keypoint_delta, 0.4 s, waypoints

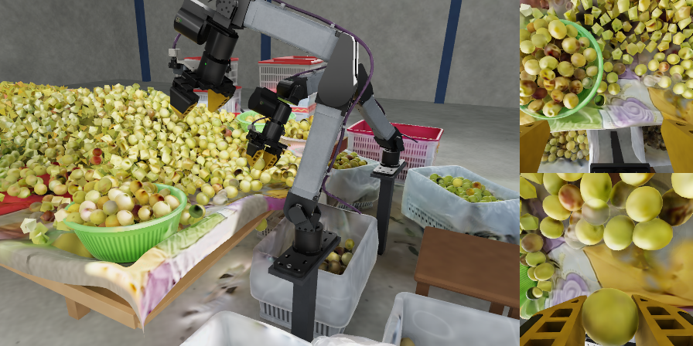R -4 352 1037, -40 89 -22, 79 45 41, 33. L -142 153 835, -39 88 25, 54 0 84, 93. Camera 823, 0 34 94, 100 0 0

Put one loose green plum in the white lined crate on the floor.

R546440604500507526500500510 L500500500
